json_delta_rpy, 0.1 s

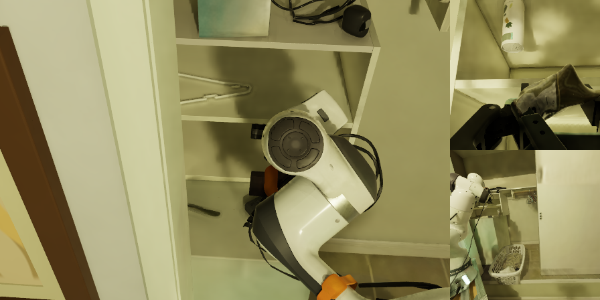R 538 -444 1036, 48 -62 -62, 79 61 1, 51. Camera 126 136 1658, 52 -51 -69, -70 -72 1

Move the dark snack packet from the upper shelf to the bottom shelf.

{"arm": {"position": {"x": 7.6, "y": 6.1, "z": -11.2}, "rotation": {"roll": -0.1, "pitch": -0.1, "yaw": 1.4}}}
